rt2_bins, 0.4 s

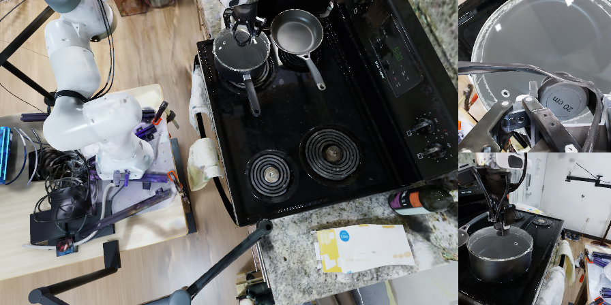R 493 248 201, -5 -7 -100, 86 -51 -1, 54. Camera 287 -370 961, 7 28 -96, 97 -25 0

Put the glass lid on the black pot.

0 128 128 128 129 129 128 217
